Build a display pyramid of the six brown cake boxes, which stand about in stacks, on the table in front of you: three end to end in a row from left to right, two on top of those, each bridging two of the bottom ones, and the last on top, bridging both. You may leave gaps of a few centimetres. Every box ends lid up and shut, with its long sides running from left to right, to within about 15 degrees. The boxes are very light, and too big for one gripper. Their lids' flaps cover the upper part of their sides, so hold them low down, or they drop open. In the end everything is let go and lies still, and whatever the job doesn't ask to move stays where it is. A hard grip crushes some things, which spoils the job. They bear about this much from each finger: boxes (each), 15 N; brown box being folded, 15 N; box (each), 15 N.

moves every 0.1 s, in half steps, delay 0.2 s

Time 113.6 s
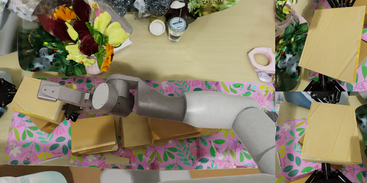C568 R439683308432572513515496599002e563643292 L405681322566569530504536407002e388610230

R502512504 L498508498
R500506504e499486510 L500506498
R498504502e499482512 L502506498
R499502506 L502504498
R499502506 L502504496e498488500
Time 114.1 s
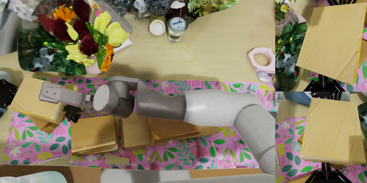C568 R439685308433573513515496599002e563641293 L405683322566569530504536407002e388610230

R497502506 L502504496e498488500
R500502504 L502504496
L502504496
L504504496
L504504498
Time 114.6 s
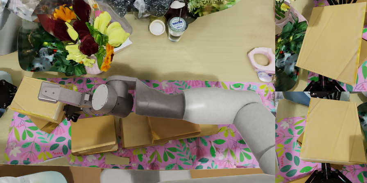C568 R439685308433573514515495599002e563640294 L405683322565570531505536407002e387609230

L504504498
L504504498
L504504498
L504504498
L504504498
L502504498
R500500502 L502500498
R500496502 L504498496
R500486502 L504488498
R500478504 L502480498
R498472502 L502478500
R496472502e501478514 L502478500
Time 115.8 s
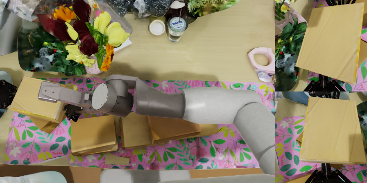C568 R439684309434574514515495599002e563639295 L405682321565570530505536407002e387608229

R496482500e501480512 L502486500
R498490504 L502494500
R500498502
hold
hold
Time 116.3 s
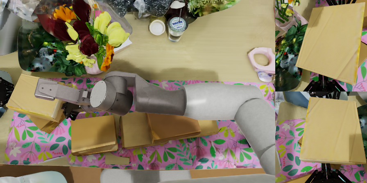C568 R439680308434574514515495599002e563636296 L405678322565570530505536407002e387607228

R498498502
R498498502
R498498502
R506494501 L510498495
R514490497500498500500 L517496489498500496500
R531486493498494496500 L534492477499498492500
R545484488499490494500 L545490466497496490500
R564482484499488492500e552460525 L562490451497494486500
R576484479499486490500e560450525 L575492444497492484500
R584486481503486488500 L584496437495494484500
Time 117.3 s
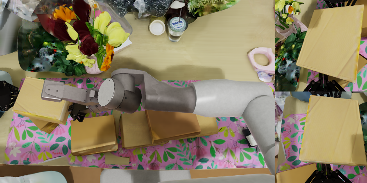C568 R447678305436576508509497600002e569634298 L412675317568566532510535407002e386605221

R586490479501486486500 L586498435495494484500
R584494475501484486500 L586500435498492482500
R582496477501486488500e559442511 L588502435498492482500
R582502477501486488500e558438507 L588510437497492484500
R584504481503486486500 L588512437499494484500
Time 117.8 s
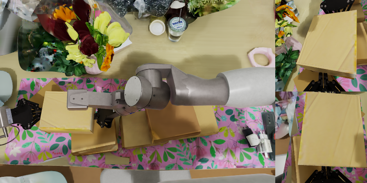C568 R468676298444583499495498600002e584624302 L432673303574556538523531408002e386601206

R574516482505488488500 L581524441499494486500
R564528484503490490500 L573534448499494488500
R541534486501494494500e524476498 L549538464499498492500
R521534494e512482499 L528538478
R508524499 L513530489
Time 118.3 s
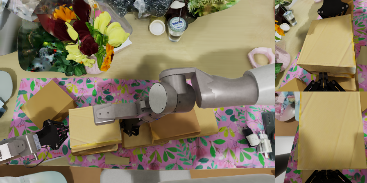C568 R487681292454589495484497599002e596614302 L451678291577547544533529410002e388598199

R502516500 L507520493
R512508505 L496512496
R526506506 L490508495
R526490506e522472496 L490506495
R516474505e512466499 L492506497
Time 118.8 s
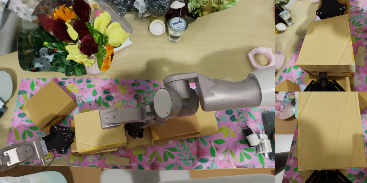C568 R490685292453588495483497598002e599611301 L453683289578545543533529410002e387600202

R511450509 L500504498
R511436507 L502504498
R507432509 L518504502
R505436508 L534504505
R503464506 L546502506
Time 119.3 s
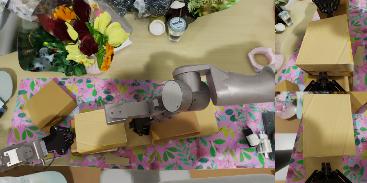C568 R493675292454589494483498599002e603604301 L454683289578546543533528410002e387600202

R502488504e500468500 L548504506
Re498466502 L540504503
R503500506 L532502503
R502502504 L516504501
L504504498
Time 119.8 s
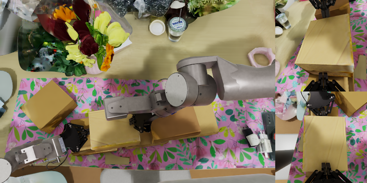C568 R494668293453588495483497599002e603598301 L464683291578546543533528410002e386602205

L498504500
L496504500
L496504500
L496504500
L498504500
hold
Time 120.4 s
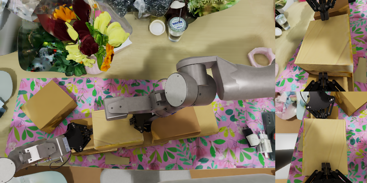C568 R494669293454589495483497599002e603597301 L466684291578546542532528410002e386602206

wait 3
L486500499
L474500496
R500496500 L476500500
R498490502500502498500e492474501 L484500503500496500500
R489472509496506496500e479462506 L473500510500490496500
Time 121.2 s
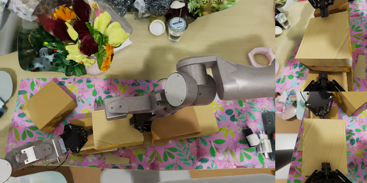C568 R494669293454589495483497599002e603596301 L463684290578546542532528410002e386602205

R480458518497508494500 L457500514501484492500
R465440533495516492500 L431500514499474490500
R454428538491522491500 L417496513499468490500
R442434547491528493500e433442508 L403490508501464490500
R439448551491532493500e427432504 L400484501503462490500
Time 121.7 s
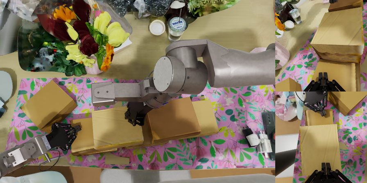C568 R489659296459591493493504600002e595590303 L452683294574541554547526416002e387600202

R434488562490536497500 L384488490501458492500
R428518566490538501500 L373490483501454492500
R437572557493528509500e453532512 L377506479502454496500e505470490
R442604547502518520500e477572516 L392522474502458498500e499482510
R463624531508504525500 L422540475498468498500
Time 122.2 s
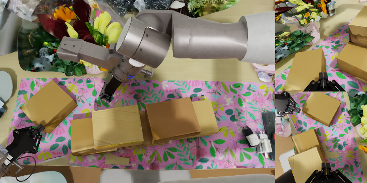C568 R472654311457590497523514596002e579583305 L423680293551533579577523441002e389594194

R470620519512492529500 L441546481498474498500
R485606513515482529500 L461544491500480500500
R489594509519478530500e531588493 L472544494498482500500
R495578514523476532500e529580490 L486542497498486500500
R495568512523474532500 L492540499500488500500
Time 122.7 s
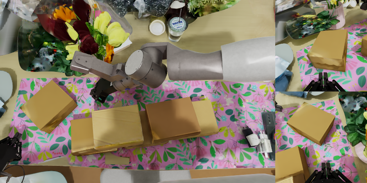C568 R461680320434575505515506599002e579602307 L404689289528532591591523464002e388595198

R501554514524474526500 L498534502500492500500
R501540514522476524500 L504528502498494500500
R503526510517484518500 L504518504
R505522507511490511500 L504512502500498500500
R502510502504494504500 L500506500
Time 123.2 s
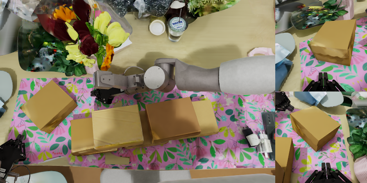C568 R459691324415553502492484598002e583615305 L403697290519533593593523473002e387601203

R502508502
Re504510496
Re504510496
hold
hold
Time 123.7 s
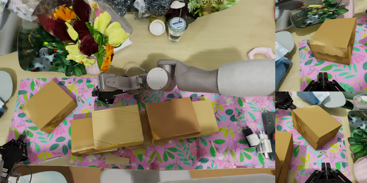C568 R459693324414550500489481597002e582618304 L403698290518533593594523473002e387602205

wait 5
R490508505 L500504504
R479516510 L499506508
R452532516 L502512522
R434544520500502502500 L505514533
R421540509 L516510546
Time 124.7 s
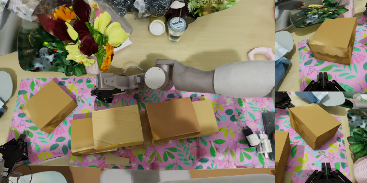C568 R456696326414551501490481598002e579621304 L403699291518533593594523473002e386603206

R418532495 L524508552
R435514482e448536477 L526502546
R456504474e473530484 L525496536
R476500480 L518494524
R483500482 L515494517
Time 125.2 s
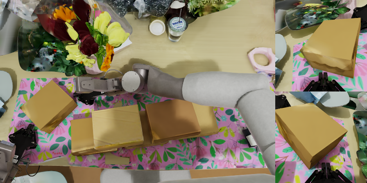C568 R439703326414550501490480598002e562629300 L407702300519533592593523473002e386608210

R491496489 L507494511
R493494489 L507490507
R493482489 L507480507
R493472489 L507470507
R493466491 L507468507
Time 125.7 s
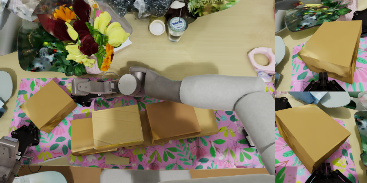C568 R438703325414551503492481598002e561631299 L408702302517534592594523474002e386608210

R493468491e512502501 L507470507
R493480489e508506499 L507480507
R491490489 L506490505
R493496487 L508494505
R493496487 L508494505
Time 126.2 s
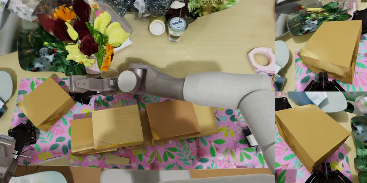C568 R438698326414550503492480598002e564630300 L408697303517534593594523474002e386604207

R493496487 L508494505
R493496487 L508494505
R495496490 L506496505
R495496490 L506496505
R494488481 L506488499
R492480475 L505480492502504498500
R491462461 L504462480502506498500
R492448453500500502500 L504448472502508498500
R493428439500502502500 L503430464504510498500
R496416431e536494505 L504418458504514498500
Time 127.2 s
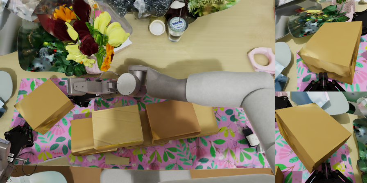C568 R437694322414551503492481598002e566629301 L408692299519534592593523472001e387600202

R498404428500500504500e536498501 L506412456502516500500
R502402430497504506500 L508410459502516500500
R514404431498502504500 L515408465504520498500e531428465
R522404436500502504500 L523410470504524498500e530432479
R539408449502504504500e547500496 L542420482502532498500
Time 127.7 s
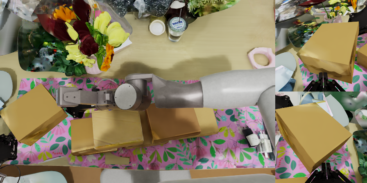C568 R439675308415551508498481598001e575626302 L408672288531532589589522461001e393584188

R552414456500504504500e557506491 L555424493502536498500
R573432474497504506500 L573438512504540498500
R586450485 L586454526504542496500
R597472498 L599472535504540496500
R598482507e606494457 L603484537504538496500
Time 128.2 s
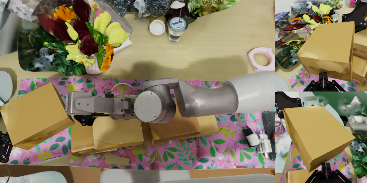C568 R453656299414550512503481598001e590624300 L420655286557530577574521437001e398575185

R599492511500498504500e607496445 L607492536502536496500
R600502509 L607498534502534496500e468550549
R602510505498496502500 L610502528505534494500e469554556
R602512503500492502500 L611510520503532494500
R600516499500490502500 L611514514500530496505
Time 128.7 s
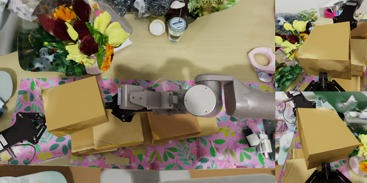C568 R479654301413548510501482598001e616620288 L444653295578528556552521417001e391586194

R601518495500490502500e574478412 L610514510500530496505
R601522489500490502500e564478411 L610512502503528494500
R600522483498488502500 L609512495503526494500
R590526478498488500500 L600516487501522494500
R584530477500490500500 L592518480503520494500
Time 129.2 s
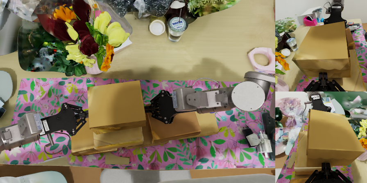C568 R505658298411546499490482598001e636613268 L471659298590526535531520407001e386602207

R560530477498494500500 L568522480500512496500
R537530485 L546524480498506498505
R517524491 L523518486
R507518495 L513514491e504520498
R498508498 L507506495e502516496
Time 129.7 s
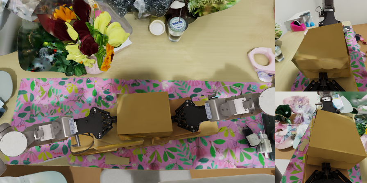C568 R521665294412547493483482597001e642606256 L487665295594524525520521404001e387613215

L504502496
R496498500 L504500498
R496496500 L504498498
R496496498 L504498498
R496496498 L504498496
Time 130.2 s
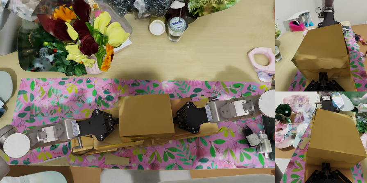C568 R521667293412547494484483597001e642606255 L488666294594524525520521404001e387615214

R496496498 L504498496
R496496498 L504498498
R512496501 L488498495
R526496504 L475498492
R525498508502500500500 L474498498
R517498510 L484498503500500500500
R519488514500498500500 L480486502
R528478519 L470478503
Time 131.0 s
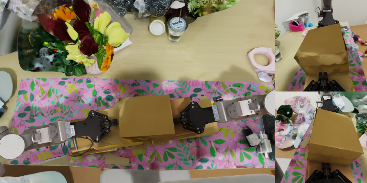C568 R524666293411546492483482597002e643605253 L485666293594523524519520404002e387613213

R542466530502502500540 L453466504500498500540
R551458533502502500540 L443458505500498500540
R551460535504502500540 L443462507502498502540
R543464532504504500536 L451468506502500502536
R530476523502504498524 L466478503502500500524
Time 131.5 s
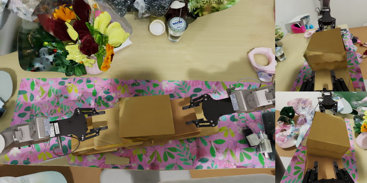C568 R533659297411545490481483597040e644601249 L475658293595522524519520404040e386607210

R521484518502502498511 L478484504502498500510
R511492511 L488494503
R505498508 L496496504
R504500504 L498498502
R504498504
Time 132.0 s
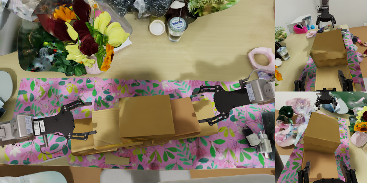C568 R538655300411545491482482597069e644599245 L469654293595522524519520404070e386603207

R504500504
R502500504
hold
hold
hold
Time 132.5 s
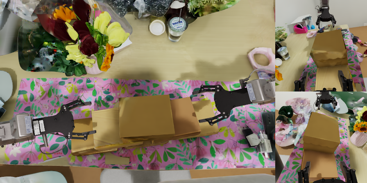C568 R539654300411545492482482597069e644599245 L469653293595522524520521404070e386603207

hold
hold
hold
hold
hold
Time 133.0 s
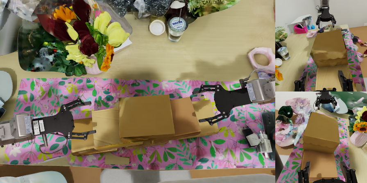C568 R539654300411545492482482597069e644599245 L469653293595522524520521404070e386603207

hold
hold
hold
hold
hold
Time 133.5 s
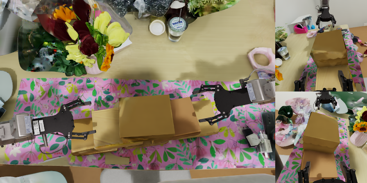C568 R539654300411545492482482597069e644599245 L469653293595522524520521404070e386603207

done
